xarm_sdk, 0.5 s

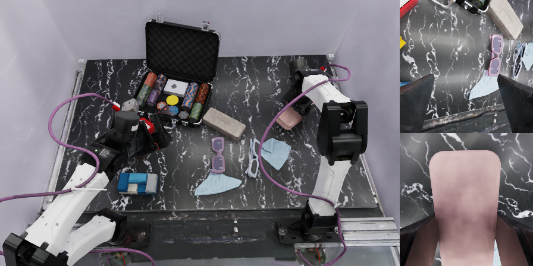R 430 -334 66, 27 -38 -89, -79 -61 2, 70. L 246 170 188, 69 -30 -66, 6 -89 46, 87. Camera -180 29 965, 50 1 -86, -2 -100 -2
right.set_servo_cartesian([429.5, -333.7, 66.4, 178.6, -27.7, -51.7])
right.set_gripper_position(682)
left.set_servo_cartesian([246.1, 170.3, 188.4, 145.2, -36.5, 26.3])
left.set_gripper_position(850)

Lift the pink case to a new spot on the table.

right.set_servo_cartesian([469.4, -312.1, 44.5, 179.1, -29.1, -52.4])
right.set_gripper_position(279)
left.set_servo_cartesian([285.4, 105.1, 178.2, 140.0, -46.1, 19.2])
